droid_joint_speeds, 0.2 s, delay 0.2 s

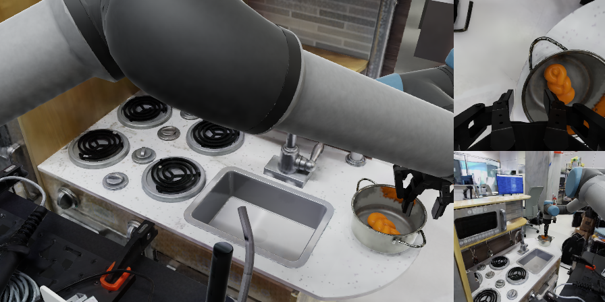R joints -220 -22 51 -119 -90 -244, 722 -435 73, -1 1 -100, -41 91 1, 40. Camera 21 -460 701, 66 40 -63, 52 -85 0

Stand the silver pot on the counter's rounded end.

[-0.02, -0.13, 0.12, 0.01, 0.00, -0.02, 0.52]
